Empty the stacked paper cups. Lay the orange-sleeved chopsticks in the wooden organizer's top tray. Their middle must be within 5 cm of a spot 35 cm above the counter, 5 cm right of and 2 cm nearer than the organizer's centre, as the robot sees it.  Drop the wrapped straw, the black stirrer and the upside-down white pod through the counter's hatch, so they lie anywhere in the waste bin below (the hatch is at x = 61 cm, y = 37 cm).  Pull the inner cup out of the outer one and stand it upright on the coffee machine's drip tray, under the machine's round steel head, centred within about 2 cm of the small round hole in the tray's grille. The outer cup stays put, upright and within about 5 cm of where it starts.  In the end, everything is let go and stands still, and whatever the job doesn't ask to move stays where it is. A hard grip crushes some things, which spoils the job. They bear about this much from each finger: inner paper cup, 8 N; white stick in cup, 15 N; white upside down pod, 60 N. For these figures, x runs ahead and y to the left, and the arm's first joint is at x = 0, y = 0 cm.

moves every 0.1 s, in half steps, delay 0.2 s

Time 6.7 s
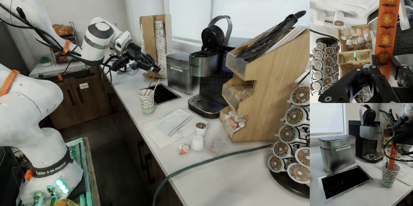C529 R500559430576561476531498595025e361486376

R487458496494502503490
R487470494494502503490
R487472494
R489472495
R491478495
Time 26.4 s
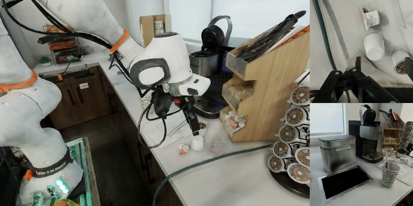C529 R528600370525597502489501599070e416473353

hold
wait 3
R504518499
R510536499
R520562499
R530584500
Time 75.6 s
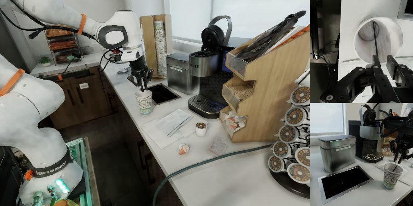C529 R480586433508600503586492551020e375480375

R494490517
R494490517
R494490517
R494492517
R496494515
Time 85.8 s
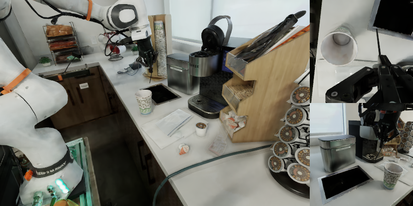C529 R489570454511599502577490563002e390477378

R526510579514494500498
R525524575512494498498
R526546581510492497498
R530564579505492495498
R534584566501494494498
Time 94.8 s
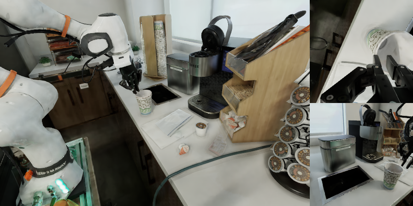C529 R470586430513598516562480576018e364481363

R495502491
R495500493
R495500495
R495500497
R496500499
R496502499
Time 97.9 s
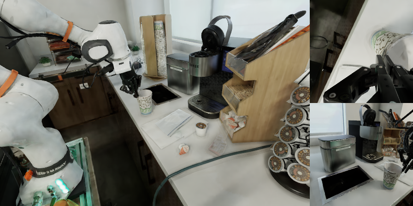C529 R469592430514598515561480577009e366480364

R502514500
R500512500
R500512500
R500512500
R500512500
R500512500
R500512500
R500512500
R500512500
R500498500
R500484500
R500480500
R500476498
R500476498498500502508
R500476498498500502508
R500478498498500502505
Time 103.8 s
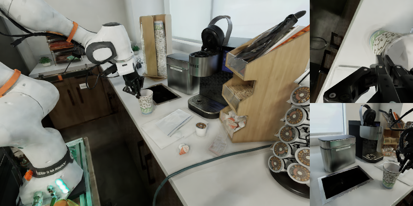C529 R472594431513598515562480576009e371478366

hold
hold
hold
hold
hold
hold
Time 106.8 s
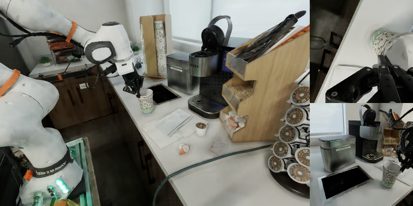C529 R472593431514598516561479576002e370478365

R496438501
R496416501
R498400498
R497388494494498501498
R499382492492500501498
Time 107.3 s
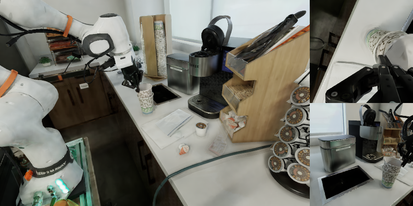C529 R472584431514597518561477576002e365480363

R499392490492502501498
R498406488492502501498
R498440488492504501498
R500468488490506503498
R500488488490506503498
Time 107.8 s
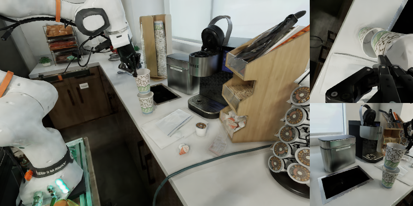C529 R471565432514597519559476577002e358483361

R500496488490506503498
R502498488490506503498
R502498488492506503498
R503498492494506503498
R505498495496504503498
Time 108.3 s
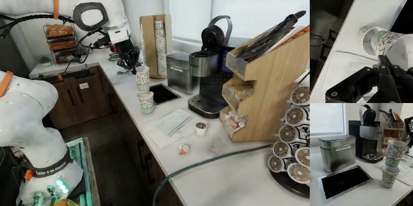C529 R471562431514598518559478577002e357484361

R506500497
R506500499
R504502501
hold
hold
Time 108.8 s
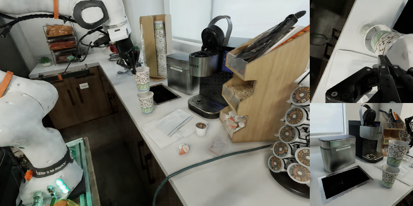C529 R471562430513598515561480577002e358484361

hold
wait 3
R518502501501500496498
R537504503505502493498
R567506504509504491498
R590510507512504488498
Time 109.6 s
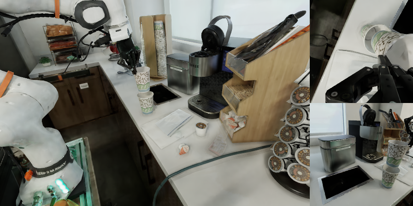C529 R472562431513598515562480576002e359483361

R578510509511502490498
R583514512511500490498
R587512518513500490498
R571510516511500490498
R575524515514502488498
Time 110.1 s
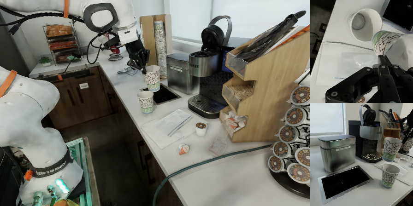C529 R485563430518596519564473572002e366480363

R579536515516502486498
R563532515514502488498
R552554511514502488498
R546570508516504486498
R531562506514504488498
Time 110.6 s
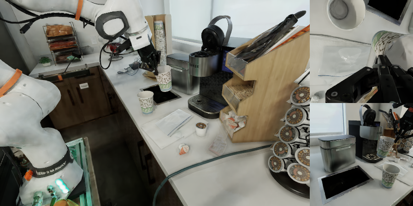C529 R498566431525594525564465569002e377476365

R532572499512504488498
R538576497514504486498
R530562498510504488498
R538556497509502491498
R548546497507502491498
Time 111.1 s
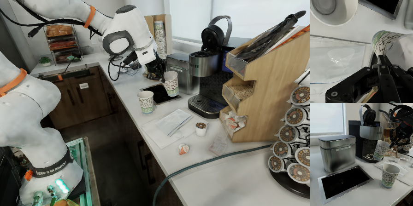C529 R505577432531590531563456564002e388474364

R562534497507502491498
R574526497505500493498
R584518496
R589514497
R565512501
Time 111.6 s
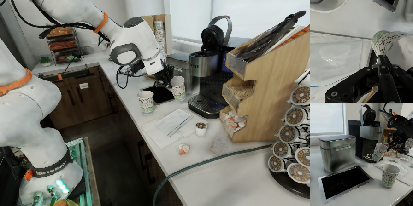C529 R514584431534588533563452561002e401473363

R559512504
R551510507
R550506507
R535506507
R531506506
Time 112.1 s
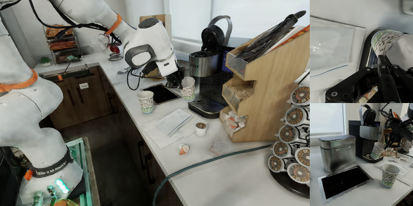C529 R526585430534588533562452562002e414474361

R527506504
R527504502
R526504500
R526504498
R524506499
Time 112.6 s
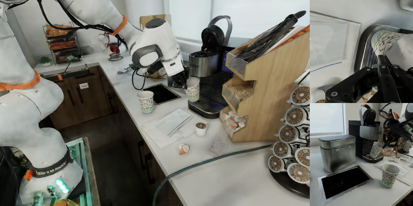C529 R531585430534588534562452562002e420475360

R524506499
R518506501
R512504502
R506504501
R504504501
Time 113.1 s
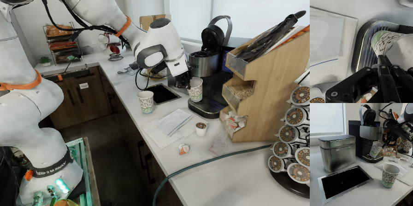C529 R535586430534588534562452562002e423476359

hold
hold
hold
R498504500
R496504501
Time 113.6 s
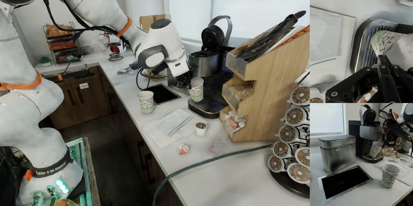C529 R536586430535587534562451561002e424476358

R494502501
R494500499
R496500499
R497498496
R497498496
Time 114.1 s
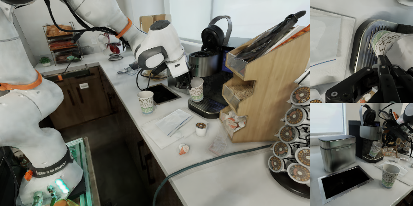C529 R535586431536587534562450561002e425476358

R497498496
R498496498
R498496498
R498500498
R498504498
R498504498
R500504498
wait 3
R500502500500500500514
R500502500500500500508
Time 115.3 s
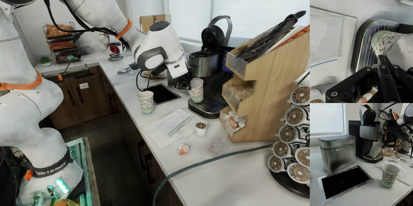C529 R535587430536587534562451561002e425476358

R500502500500500500505
hold
hold
hold
hold
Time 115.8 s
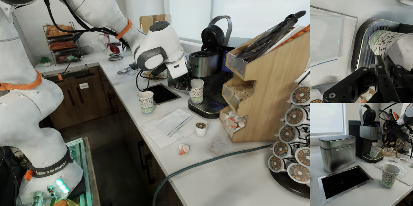C529 R535587430536587534562451561010e425476358

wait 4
R498496498
R493492495
R486480486500500502530
R476470477500500502530
R456452458500500500526
R435438443498498500517
R419428431496496501507
R410422424496496501500
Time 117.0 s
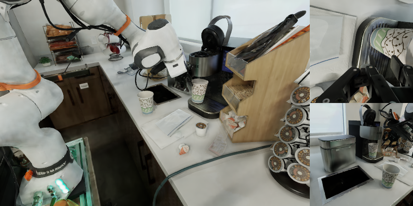C529 R534584427537586535563449559036e419475359

R427440444496494501500
R446460465498494500500
R464482487500494500500
R476498499500494502500
R482504503503494504500
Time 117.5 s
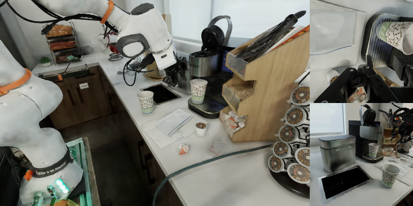C529 R524573417538587532563450559040e399472362

R486502504503492504500
R491498505502494502500
R494496503
R496496503
R498496502
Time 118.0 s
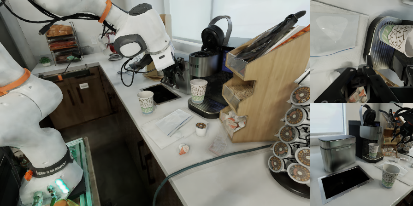C529 R522574417536587534563451560040e396472363

hold
hold
hold
hold
hold
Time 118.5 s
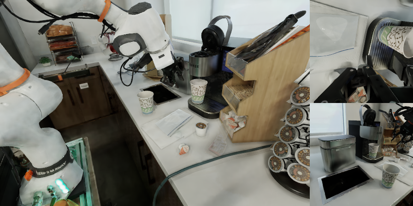C529 R522573417536587534562450561040e396473363

hold
hold
hold
hold
hold
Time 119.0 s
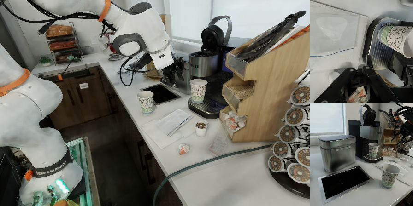C529 R522573417536587534562450561040e396473363

hold
hold
hold
hold
hold
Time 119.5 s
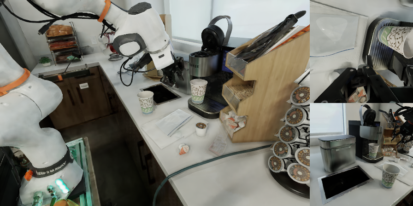C529 R522573417536587534562450561040e396473363

done
